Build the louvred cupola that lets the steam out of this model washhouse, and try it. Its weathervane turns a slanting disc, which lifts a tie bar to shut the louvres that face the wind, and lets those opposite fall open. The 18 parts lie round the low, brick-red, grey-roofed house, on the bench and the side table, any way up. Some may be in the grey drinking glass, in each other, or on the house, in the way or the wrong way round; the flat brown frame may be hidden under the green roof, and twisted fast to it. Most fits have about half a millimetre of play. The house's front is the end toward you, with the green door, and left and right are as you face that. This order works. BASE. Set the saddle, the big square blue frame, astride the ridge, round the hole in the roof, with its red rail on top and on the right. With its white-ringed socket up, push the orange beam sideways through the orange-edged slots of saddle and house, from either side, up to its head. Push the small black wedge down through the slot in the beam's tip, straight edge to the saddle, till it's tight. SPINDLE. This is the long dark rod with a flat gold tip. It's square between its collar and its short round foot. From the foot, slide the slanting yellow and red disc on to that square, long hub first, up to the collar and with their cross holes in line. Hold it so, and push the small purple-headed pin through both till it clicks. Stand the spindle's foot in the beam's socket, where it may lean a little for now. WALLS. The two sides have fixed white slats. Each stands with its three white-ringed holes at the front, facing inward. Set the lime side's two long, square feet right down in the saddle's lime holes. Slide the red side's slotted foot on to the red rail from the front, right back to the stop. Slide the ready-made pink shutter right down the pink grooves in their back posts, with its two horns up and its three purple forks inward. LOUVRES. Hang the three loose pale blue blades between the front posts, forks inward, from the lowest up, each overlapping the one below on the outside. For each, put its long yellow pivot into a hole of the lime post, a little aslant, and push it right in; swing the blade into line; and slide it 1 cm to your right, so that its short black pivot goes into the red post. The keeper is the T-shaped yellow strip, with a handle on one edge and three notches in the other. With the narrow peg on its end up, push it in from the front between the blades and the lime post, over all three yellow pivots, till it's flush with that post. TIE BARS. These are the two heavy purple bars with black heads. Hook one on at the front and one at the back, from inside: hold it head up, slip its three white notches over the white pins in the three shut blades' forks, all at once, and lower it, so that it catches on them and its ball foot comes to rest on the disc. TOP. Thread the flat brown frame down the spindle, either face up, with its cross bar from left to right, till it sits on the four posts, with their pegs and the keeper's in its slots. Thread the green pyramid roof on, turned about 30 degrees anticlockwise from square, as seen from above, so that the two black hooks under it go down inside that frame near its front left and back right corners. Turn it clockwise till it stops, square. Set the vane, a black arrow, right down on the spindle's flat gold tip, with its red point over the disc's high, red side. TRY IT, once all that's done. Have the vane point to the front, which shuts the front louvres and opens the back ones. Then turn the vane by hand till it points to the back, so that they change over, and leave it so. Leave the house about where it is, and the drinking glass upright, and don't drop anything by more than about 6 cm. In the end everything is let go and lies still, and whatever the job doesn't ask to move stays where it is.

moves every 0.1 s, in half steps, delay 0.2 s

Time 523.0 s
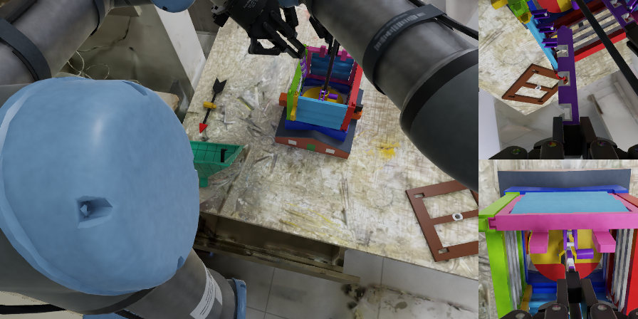C565 R544653387495599487595500468011 L520628368567571478556472578014

R502504501 L498500516489488504490
R502506501 L498500519486484504490
R501508498 L498500516486486504490
R501506498 L498500512490490503490
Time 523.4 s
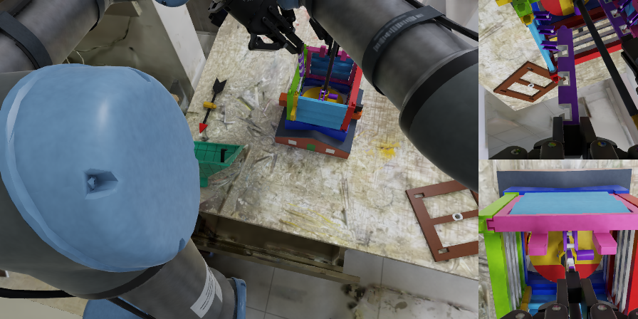C565 R544654387496599487595500468011 L520628371567571478549480585014

R501506498 L497500513492492504490
L498502512493492502490
L497502513492490504490
R501504498 L498502512492490501490
